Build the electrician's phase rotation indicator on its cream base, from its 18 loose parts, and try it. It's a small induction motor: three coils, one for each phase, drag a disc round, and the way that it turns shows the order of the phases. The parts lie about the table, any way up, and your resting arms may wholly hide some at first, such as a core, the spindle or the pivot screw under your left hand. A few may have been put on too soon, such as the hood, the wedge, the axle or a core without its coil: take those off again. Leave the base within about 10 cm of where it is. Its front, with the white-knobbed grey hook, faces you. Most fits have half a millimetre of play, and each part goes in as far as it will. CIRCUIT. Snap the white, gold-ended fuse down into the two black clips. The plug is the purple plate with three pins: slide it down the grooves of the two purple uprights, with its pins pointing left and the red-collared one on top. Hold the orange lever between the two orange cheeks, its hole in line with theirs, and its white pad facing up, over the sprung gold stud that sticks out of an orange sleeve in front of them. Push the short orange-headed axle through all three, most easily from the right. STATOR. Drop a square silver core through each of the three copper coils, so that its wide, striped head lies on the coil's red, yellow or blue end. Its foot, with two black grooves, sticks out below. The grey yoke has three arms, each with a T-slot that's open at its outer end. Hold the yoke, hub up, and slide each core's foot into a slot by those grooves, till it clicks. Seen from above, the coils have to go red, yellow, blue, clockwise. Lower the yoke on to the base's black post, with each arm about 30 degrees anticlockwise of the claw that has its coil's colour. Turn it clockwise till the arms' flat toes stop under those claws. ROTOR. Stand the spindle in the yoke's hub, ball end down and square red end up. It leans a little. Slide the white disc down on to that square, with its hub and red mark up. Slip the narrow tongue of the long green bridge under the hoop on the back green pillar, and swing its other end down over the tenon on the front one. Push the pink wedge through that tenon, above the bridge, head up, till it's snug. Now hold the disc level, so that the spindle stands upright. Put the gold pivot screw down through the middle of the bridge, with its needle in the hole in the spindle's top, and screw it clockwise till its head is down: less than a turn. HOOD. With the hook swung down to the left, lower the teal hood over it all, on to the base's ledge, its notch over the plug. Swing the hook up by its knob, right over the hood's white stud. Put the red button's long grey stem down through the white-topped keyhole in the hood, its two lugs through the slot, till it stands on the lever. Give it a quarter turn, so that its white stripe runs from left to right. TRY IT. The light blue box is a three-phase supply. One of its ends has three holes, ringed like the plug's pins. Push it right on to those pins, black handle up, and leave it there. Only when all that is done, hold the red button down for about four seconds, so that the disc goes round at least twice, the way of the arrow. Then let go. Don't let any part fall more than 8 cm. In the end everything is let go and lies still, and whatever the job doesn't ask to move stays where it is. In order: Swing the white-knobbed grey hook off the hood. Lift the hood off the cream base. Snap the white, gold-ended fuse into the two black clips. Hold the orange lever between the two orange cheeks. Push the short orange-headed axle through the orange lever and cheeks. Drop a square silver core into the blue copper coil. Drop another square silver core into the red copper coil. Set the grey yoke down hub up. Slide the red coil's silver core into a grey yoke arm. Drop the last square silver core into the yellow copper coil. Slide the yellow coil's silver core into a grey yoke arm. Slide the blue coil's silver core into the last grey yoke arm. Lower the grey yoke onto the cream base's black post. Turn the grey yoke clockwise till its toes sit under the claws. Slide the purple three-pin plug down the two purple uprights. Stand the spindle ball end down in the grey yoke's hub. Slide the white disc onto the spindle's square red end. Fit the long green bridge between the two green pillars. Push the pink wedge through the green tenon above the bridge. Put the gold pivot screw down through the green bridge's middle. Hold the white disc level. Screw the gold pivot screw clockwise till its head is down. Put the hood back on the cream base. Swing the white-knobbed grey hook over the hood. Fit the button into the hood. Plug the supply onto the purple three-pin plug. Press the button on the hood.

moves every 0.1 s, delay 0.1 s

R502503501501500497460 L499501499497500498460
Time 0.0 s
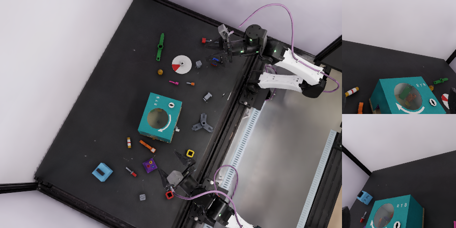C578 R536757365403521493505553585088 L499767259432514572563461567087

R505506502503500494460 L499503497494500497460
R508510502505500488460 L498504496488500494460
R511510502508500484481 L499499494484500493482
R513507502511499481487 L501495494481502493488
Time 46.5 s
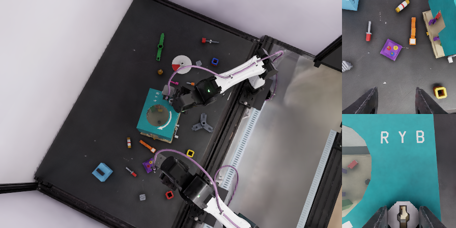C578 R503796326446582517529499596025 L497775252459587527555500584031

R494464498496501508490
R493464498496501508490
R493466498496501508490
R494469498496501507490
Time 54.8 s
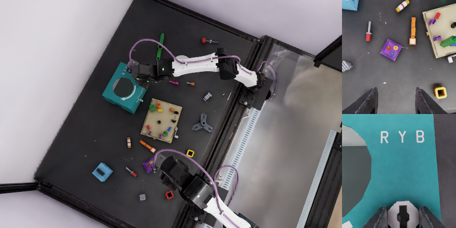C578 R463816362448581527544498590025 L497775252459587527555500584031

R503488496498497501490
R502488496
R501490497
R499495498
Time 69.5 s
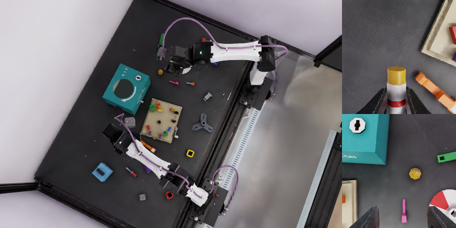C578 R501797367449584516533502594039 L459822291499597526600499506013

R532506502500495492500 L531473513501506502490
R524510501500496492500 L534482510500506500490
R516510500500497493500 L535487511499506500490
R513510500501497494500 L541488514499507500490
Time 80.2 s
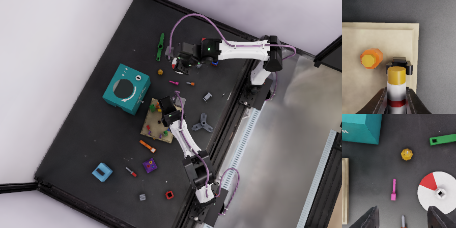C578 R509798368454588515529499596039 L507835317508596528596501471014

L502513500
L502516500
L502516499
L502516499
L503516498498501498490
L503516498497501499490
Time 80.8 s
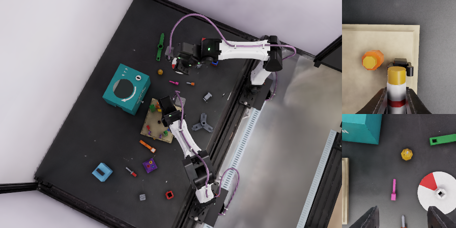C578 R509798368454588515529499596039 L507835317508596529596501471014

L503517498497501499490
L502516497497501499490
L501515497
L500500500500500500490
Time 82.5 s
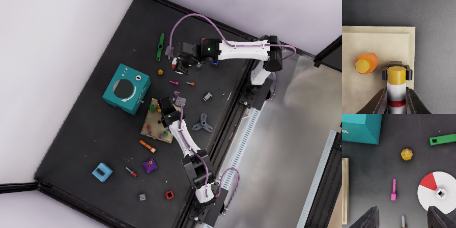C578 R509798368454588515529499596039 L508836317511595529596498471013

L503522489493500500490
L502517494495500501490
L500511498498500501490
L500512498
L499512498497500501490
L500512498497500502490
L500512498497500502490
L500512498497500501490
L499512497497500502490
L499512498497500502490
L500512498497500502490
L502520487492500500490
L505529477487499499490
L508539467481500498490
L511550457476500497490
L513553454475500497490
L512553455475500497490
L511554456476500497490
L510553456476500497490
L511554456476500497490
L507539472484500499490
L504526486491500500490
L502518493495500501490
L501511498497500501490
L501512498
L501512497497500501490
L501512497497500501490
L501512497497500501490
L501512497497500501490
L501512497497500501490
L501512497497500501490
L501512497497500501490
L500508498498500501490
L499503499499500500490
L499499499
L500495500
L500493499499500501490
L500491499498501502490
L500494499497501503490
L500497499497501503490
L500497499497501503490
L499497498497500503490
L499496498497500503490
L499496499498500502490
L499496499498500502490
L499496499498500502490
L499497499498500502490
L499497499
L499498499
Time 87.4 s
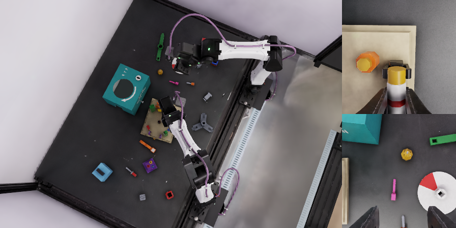C578 R509798368454588515529499596039 L508835317509596528596499471013

hold
hold
L501499502
L501499502
L501499502
L501499502
L501499502
L501499502
L501499502
L501499502
L501499502
L501499502
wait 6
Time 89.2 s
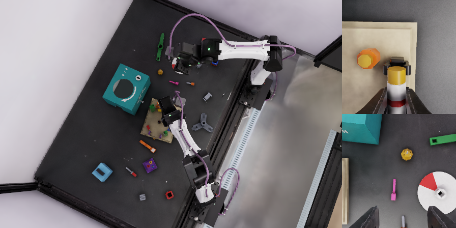C578 R509798368454588515529499596039 L508835317509596527596499471014

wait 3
L500501500
L500502500499501501490
L500503500
L500504499
L499506499
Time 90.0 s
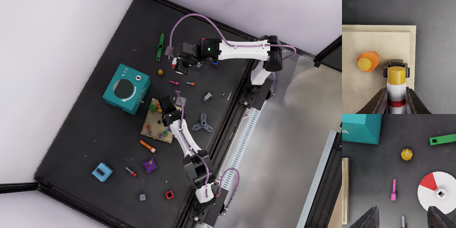C578 R509798368454588515529499596039 L508835317509596528596500471014

L499509498
L499512498
L499515498
L499514497
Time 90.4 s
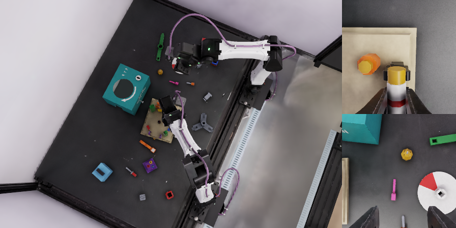C578 R509798368454588515529499596039 L508835318509596528596500470014

L499514496
L499514496
L499514496
L499514496
L499514496
L500500500500500500490
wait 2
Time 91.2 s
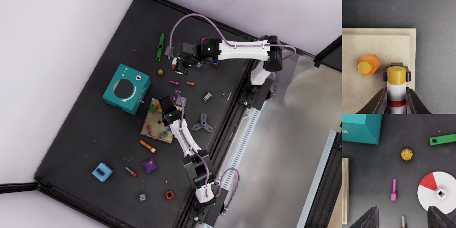C578 R509798368454588515529499596039 L508836318509595529596500470014

hold
L502512492495500499490
L503523484491500498490
L505533475487499498490
L507542467483499497490
L507541466482499497490
L507542467482499497490
L506543466482499497490
L506543466482499497490
L506543466483499497490
L504533477488500498490
L502522487493500499490
L501517492496500500490
L499512497498500501490
L499512497
L499512496
L499512496
L499512496
L499512496
L499512496
L499512496
L499512496
L502521487492500500490
L505529477487499498490
L507539466482499497490
L509550456476499497490
L510553453475499496490
L510554453475499496490
L510555454475499496490
L510555454476499496490
L510553454476499496490
L510552454476499496490
L507539468483500497490
L504526483491500499490
L502518491494500499490
L501512498498500500490
L500512497
L500512497
L500512497
L500512497
L500512497
L500513497
L500512497
L500512497
L500508498
L499504499499500500490
L499500499
L499496500
L498493498
L496490497497499501490
L496494496497499501490
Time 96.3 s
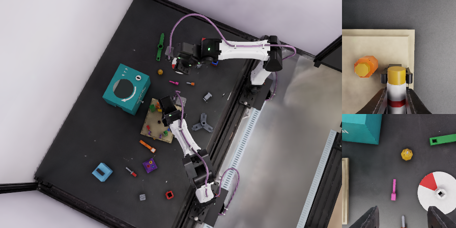C578 R509798368454588515529500596039 L508836318510595529595499470014

L496497496497499501490
L497501494497499501490
L497501494497499501490
L497500494497499501490
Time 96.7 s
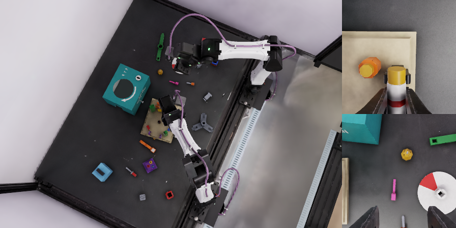C578 R509798368454588515529500596039 L508835319510595529595499470014

L497500494497499501490
L497501494497499501490
L497500494497499501490
L498500495497500501490
L498500496
L499499496
L499499498
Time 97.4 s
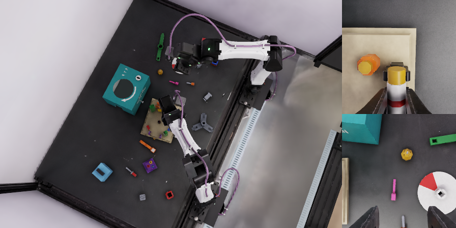C578 R509798368454588515529500596039 L508835318509596527596499471014

hold
hold
hold
L501499501
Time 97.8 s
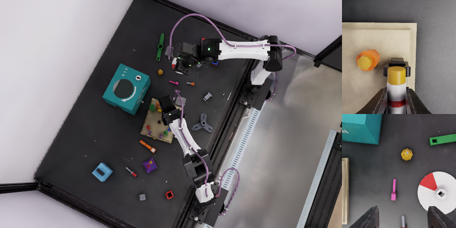C578 R509798368454588515529500596039 L508836317509596525595499470014

L501499502
L501499502
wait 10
L500500501
L500501502
L500502502501500499490
L501503502
L500505501
L500508501
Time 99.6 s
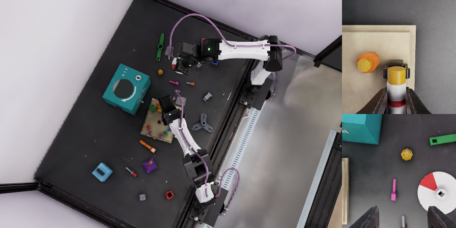C578 R509798368454588515529500596039 L508835318509596527595499470014

L500511500
L500514499
L500514499
L500514499
L500514499
L500514499
L500500500500500500490
hold
L500499499
hold
L499496497
L499493495499499500490
L499496495
L499499495
L498499495
L499499495
L499499495
L499499495
L499499495
L499499495
L499499495
L499499495
L499499495
L499499495
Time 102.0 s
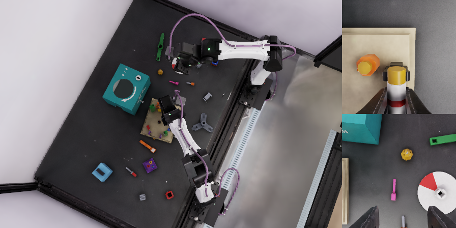C578 R509798368454588515529500596039 L508835318510596527595498470013

L499499495
L499499495
L499499495
L499499496
L499499496
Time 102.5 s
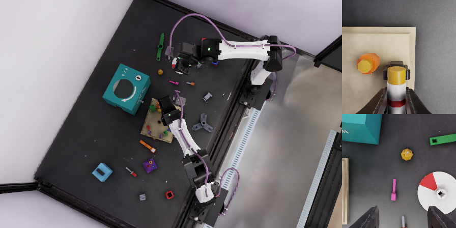C578 R509798368454588515529500596039 L508835318510596528595499470013

L499499497
L499499498
hold
hold
hold
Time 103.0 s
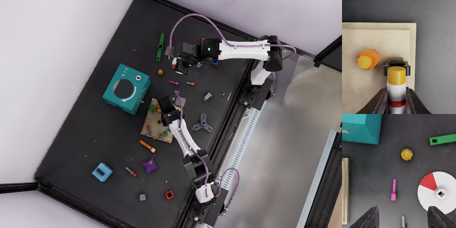C578 R509798368454588515529500596039 L508835316510596526596498471013

L501499502
L501499502
L501499502
L501499502
L501499501
L502495502
L503491503501501501490
L503494503
L502498504
L501500505
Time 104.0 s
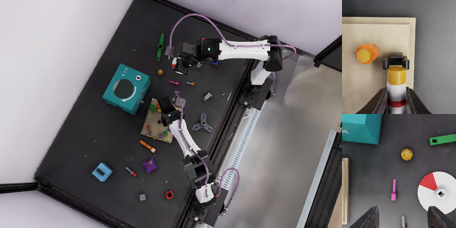C578 R509798368454588515529500596039 L507835316509596525596499471014

L501500506
L501500506
L501500506
L502500506
L502500506
L501500506
L501500506
L501500505
L501500504
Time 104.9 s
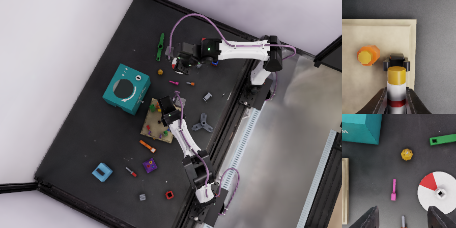C578 R509798368454588515529500596039 L508835316509596526596500470014

L501500502
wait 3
L500502500
L500503500
L500504500
L501506500499499499490
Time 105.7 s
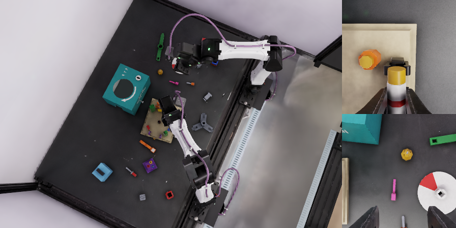C578 R509798368454588515529500596039 L508835317508596527595500470014

L501508499
L501510498
L501513498
L501516497
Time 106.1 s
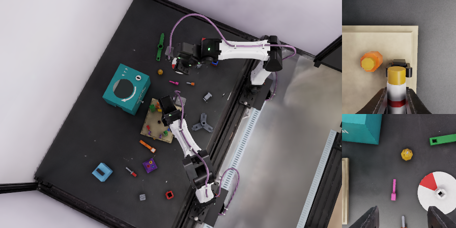C578 R509798368454588515529500596039 L507835317508596528595501470014

L500516498
L500515498
L500500500500500500490
hold
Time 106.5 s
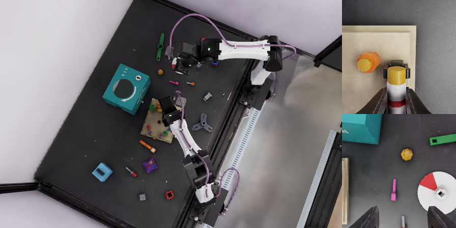C578 R509798368454588515529500596039 L508835317508596528595500470014

hold
hold
L500497499499499500490
L500493498498499499490
L500496498
L500499498
L500500498
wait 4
L500496498
L501493497497498498490
L500496498497498498490
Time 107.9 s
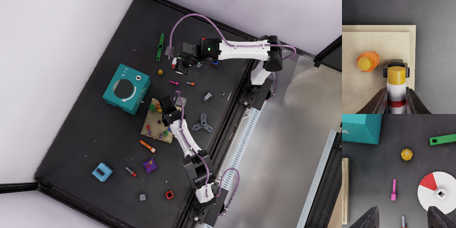C578 R509798368454588515529500596039 L508835317509596527595499470014

L499500499
L499503500
L499504500
L499504500
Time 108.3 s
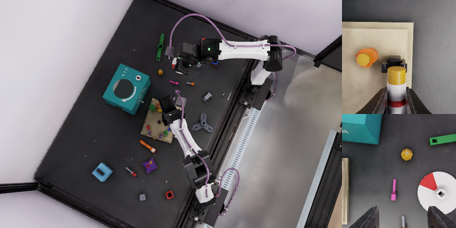C578 R509798368454588515529500596039 L508834316509596526596498471014

L499504500
L499504500
L499504500
L499504500
L500504501
L500503501
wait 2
L500502501
L500503501501501501490
L500504501
L500505501
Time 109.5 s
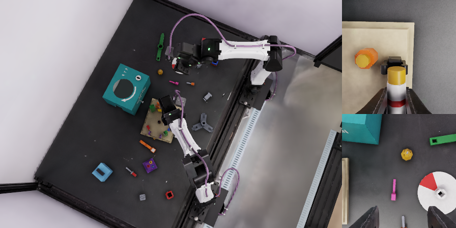C578 R509798368454588515529500596039 L508835317510596525596498471014

L500507501
L500509500
L500511499
L500513498
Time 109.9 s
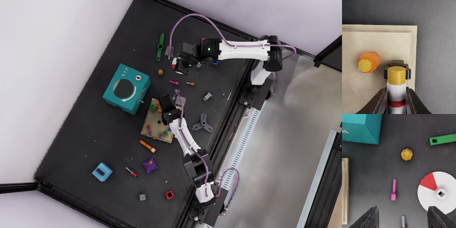C578 R509798368454588515529500596039 L508836317509596526596499471014

L500515498
L501515498
L500500500
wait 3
L502511492496500499490
L503522484491500499490
L505532476487500498490
L507541469484499497490
L506540469484499497490
L507541469484500497490
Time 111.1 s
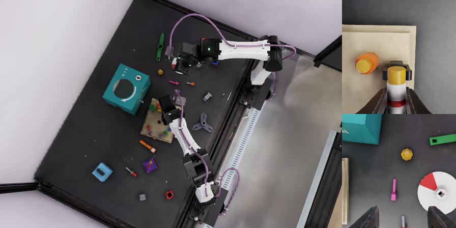C578 R509798368454588515529500596039 L508836318510596526596498471014

L507543469484500497490
L507543470484500497490
L507543469484500497490
L505533479489500498490
L503523489494500499490
L501517494497500500490
L500512498499500500490
L500513498
L500513498
L500513497
L500513497
L500513497
L500513497
L500513498
L500513498
L502521488493500499490
L505528478488500498490
L507539468483500497490
L509550458478499496490
L509552456477499496490
L510553457478500496490
L510554457478500496490
L510554457478500496490
L510554457478500496490
L507541472485500497490
L503527486492500499490
L502519493496500499490
L501512499499500500490
L500513498
L500513498
L500513497
L500513497
L501513498
L501513497
L500513498
L500513498
L500506499500500501490
L499499500
L499499499
L499498499
L498498498
L497498497
L497499497
L498499498
L499499498
L499499498
L499499498
L499499498
L499499498
L499499498
L499499498
L499499498
L499499498
L499499498
L499499498
L499499498
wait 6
L500499498
L500499498
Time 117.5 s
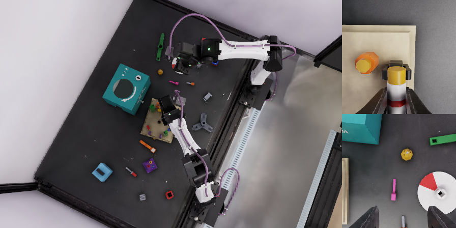C578 R509798368454588515529500596039 L508836317510596526596498471014

L500499497
L499500497
L500501498
hold
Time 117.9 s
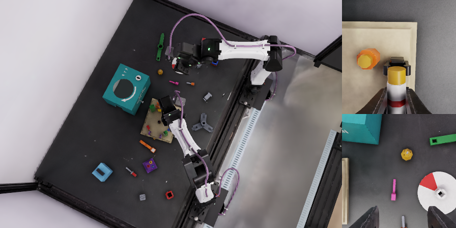C578 R509798368454588515529500596039 L508836317509596526596499471014

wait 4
L501501501
L502501501501501500490
L502504499499501500490
L503507498498501499490
L505515491494500499490
L506522485491500498490
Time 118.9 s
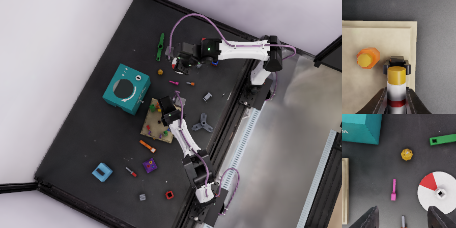C578 R509798368454588515529500596039 L508836316509596526596499471014

L508531478487500497490
L509540472484500497490
L510543471484500496490
L510546470483500496490
L510546470483500496490
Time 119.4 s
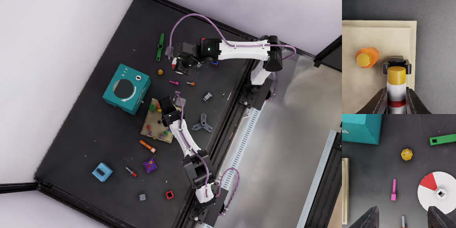C578 R509798368454588515529500596039 L508836316509596527596500471014

L510546470482500496490
L508535481488500497490
L505525491493500498490
L504519497496500498490
L503513502499500499490
L503514500
L503514500
L503514500
L503514500
L503514500
L503514500
L503514500
L503514500
L503519495494500499490
L503524489490500499490
L504526489489500499490
L505527490487500499490
L505526494489500499490
L505525497491501499490
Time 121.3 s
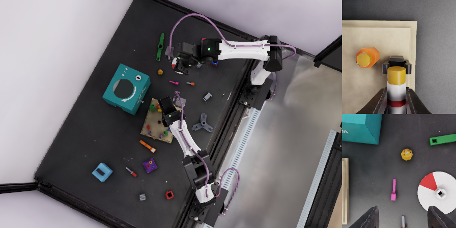C578 R509798368454588515529500596039 L508836316509596527596499471014

L504524500493500500490
L505523503494501500490
L505522505495501500490
L506521507496501499490
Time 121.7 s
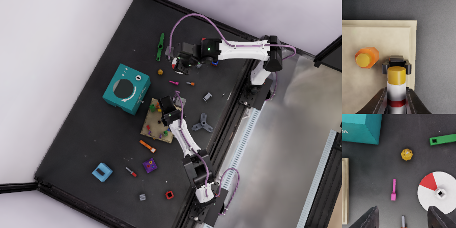C578 R509798368454588515529500596039 L508836316509596526596499471014

L506520509497501499490
L507519512499501499490
L506522509
L506525507498501498490
L507533495495501497490
L507542483491500496490
L507544475487499496490
L507547467482499496490
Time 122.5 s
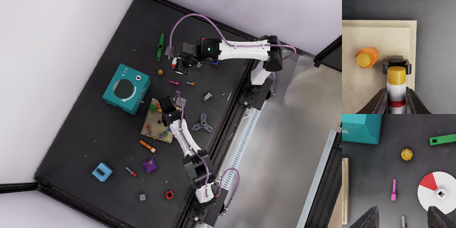C578 R509798368454588515529500596039 L508836316508596526596500471013

L505536478487499497490
L502525490493499497490
L501519496496499498490
L500513502499500499490
L500513500
